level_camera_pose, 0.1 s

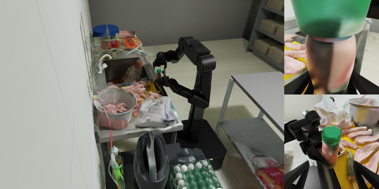R 155 948 1701, -12 36 -93, -99 -1 13, 81. L 143 1019 1642, -65 24 72, 74 0 67, 48. Camera 1325, 0 59 81, 100 0 0
R539737675488536407401499513081 L536755661435524572574500567048

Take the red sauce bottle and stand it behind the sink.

R538740666487534407401500514080 L536755661435523572574499567038
